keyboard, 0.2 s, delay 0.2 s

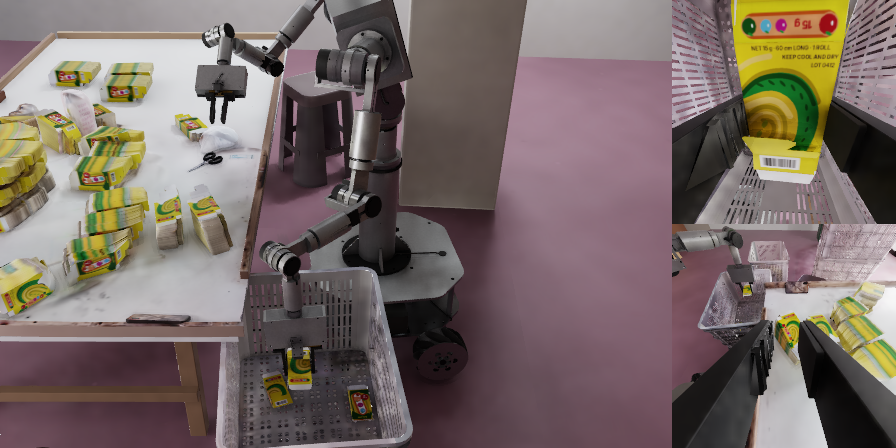R -339 873 1815, -4 57 -82, -100 0 5, 22. L -88 1231 1188, 4 100 -7, -100 4 -9, 54. Base. Camera 1178, 0 56 83, 100 0 0

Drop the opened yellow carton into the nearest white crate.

R> x1 L> d25 f23 s2 i1 j1 x2
